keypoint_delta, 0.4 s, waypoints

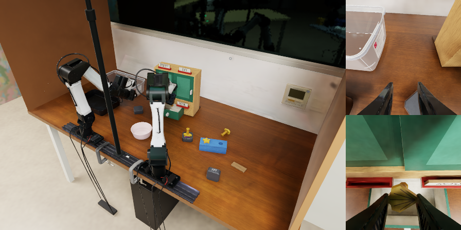R -21 798 1291, 27 75 61, 89 5 -45, 40. L -255 792 1361, 37 55 75, 89 0 -45, 34. Camera 901, 0 57 82, 100 1 0

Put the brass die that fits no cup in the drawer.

R498525494536513470464507506 L500500500503501497495500502
